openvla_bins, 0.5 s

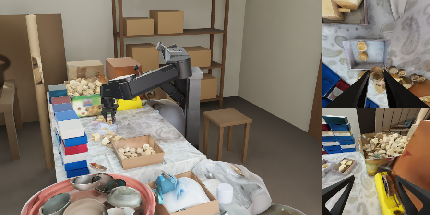R -216 -162 2254, -93 38 5, -10 -37 92, 99. L -302 75 1919, 1 94 34, 99 3 -12, 33. Base. Camera 816, 0 -94 -34

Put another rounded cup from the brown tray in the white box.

128 128 128 128 128 128 253 128 137 132 128 128 128 67 128 128 128
